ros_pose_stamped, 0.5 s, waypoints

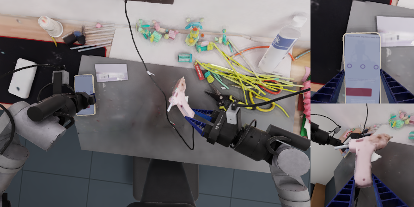R 275 -94 116, 43 86 -27, 63 -50 -59, 35. L 343 303 39, 35 2 -94, 6 -100 1, 75. Camera 307 -6 699, 0 5 -100, 0 -100 -5
right_pose: {position: {x: 0.2747, y: -0.0942, z: 0.1163}, orientation: {x: -0.778, y: -0.176, z: -0.383, w: 0.466}}
right_gripper: {position: 0.0348}
left_pose: {position: {x: 0.3426, y: 0.3034, z: 0.0393}, orientation: {x: -0.983, y: -0.032, z: -0.179, w: 0.003}}
left_gripper: {position: 0.0748}

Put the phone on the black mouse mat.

right_pose: {position: {x: 0.2748, y: -0.0941, z: 0.1165}, orientation: {x: -0.778, y: -0.175, z: -0.383, w: 0.466}}
right_gripper: {position: 0.0000}
left_pose: {position: {x: 0.3304, y: 0.2445, z: 0.0391}, orientation: {x: -0.983, y: -0.014, z: -0.180, w: -0.003}}
left_gripper: {position: 0.0332}
